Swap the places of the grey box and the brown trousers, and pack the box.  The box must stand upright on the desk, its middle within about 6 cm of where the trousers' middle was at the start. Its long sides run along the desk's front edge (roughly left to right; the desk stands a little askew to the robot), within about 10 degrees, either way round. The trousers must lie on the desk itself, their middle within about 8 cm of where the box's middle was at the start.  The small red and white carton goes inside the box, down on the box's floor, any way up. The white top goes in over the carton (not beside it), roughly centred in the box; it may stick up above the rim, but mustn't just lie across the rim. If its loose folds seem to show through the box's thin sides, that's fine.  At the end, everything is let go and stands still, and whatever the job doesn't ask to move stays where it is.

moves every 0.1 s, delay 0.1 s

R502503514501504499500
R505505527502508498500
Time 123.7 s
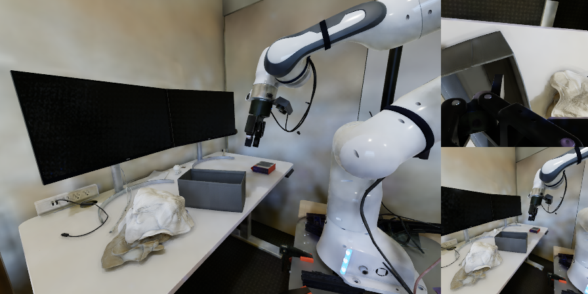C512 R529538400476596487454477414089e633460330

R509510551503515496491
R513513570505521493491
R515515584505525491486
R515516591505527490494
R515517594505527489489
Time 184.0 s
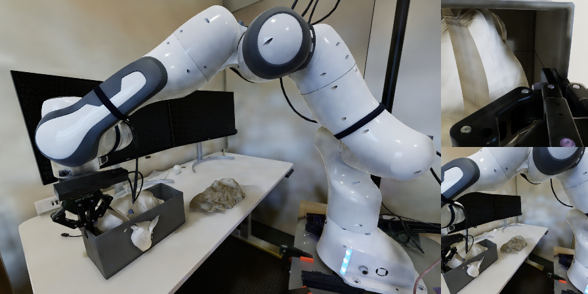C512 R410580348497600499440497420005e525472346

R506495502502501497495
R505495502
R502496501
R501496501
R501497501
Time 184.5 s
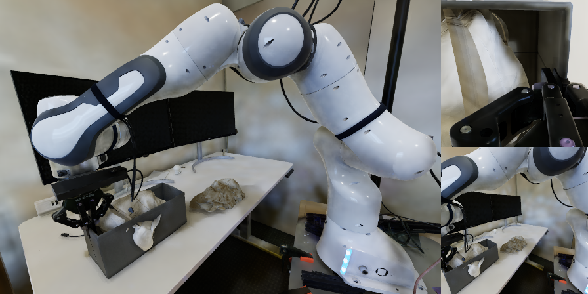C512 R412579349500600500439501421005e525473345

R501498501
hold
R501501500
R501504500
R501503500500499500535
R501503500500499500535
R501491500500499500532
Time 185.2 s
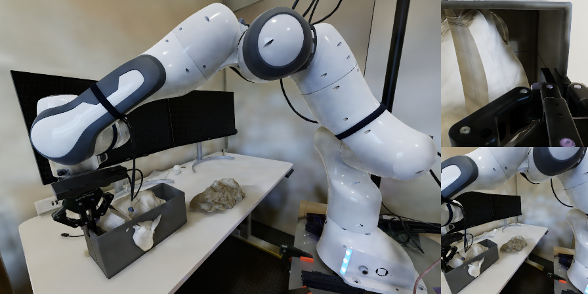C512 R412579349500600500439501421017e525472345

R501478500500499500523
R502462500500499500513
R502451500
R503443501500499500522
R504440501501499500522
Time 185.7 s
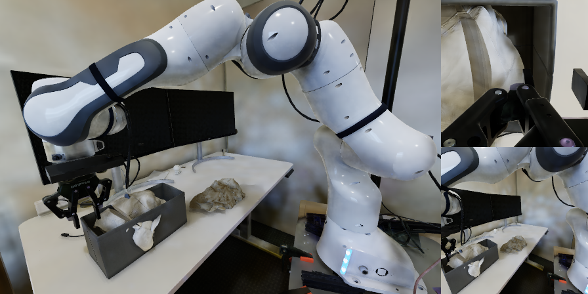C512 R411566348500600499439499421043e528469346

R504438502501499500540
R503438503502499500535
R502459503502500500526
R501480504502500500516
R500498504502500499506
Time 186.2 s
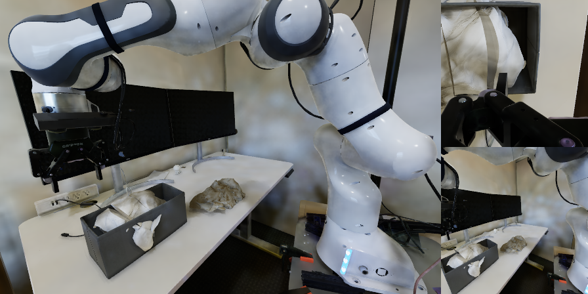C512 R412543348499600498439498420089e532465346

R500508504
R499509504
R498508504
R497507503
R497505502
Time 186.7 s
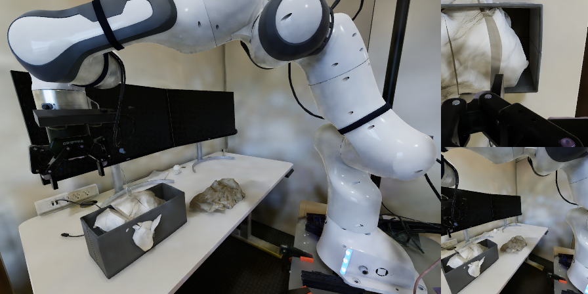C512 R413545349501600499439500420088e532465346

R497502501
R497499500
R497498499
R498499499
hold
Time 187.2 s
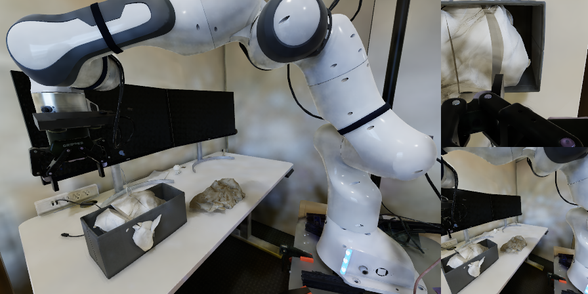C512 R412545349501600500440501420088e532465346

hold
hold
hold
hold
hold
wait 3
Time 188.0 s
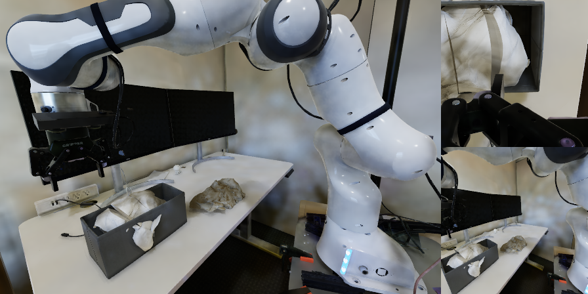C512 R412545349501600500439500420088e532466346

hold
hold
hold
hold
hold
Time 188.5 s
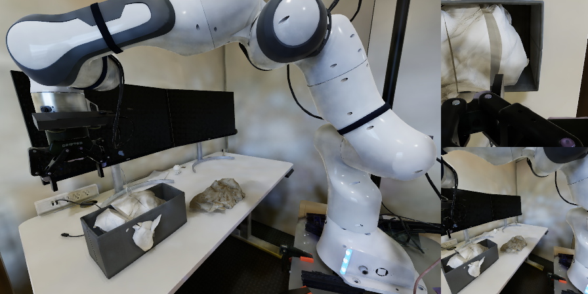C512 R412545349500600500439500420088e532466346

hold
hold
hold
hold
hold
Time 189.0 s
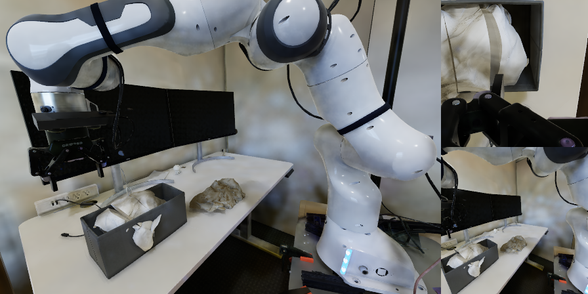C512 R412545349500600500439500420088e532466346

done
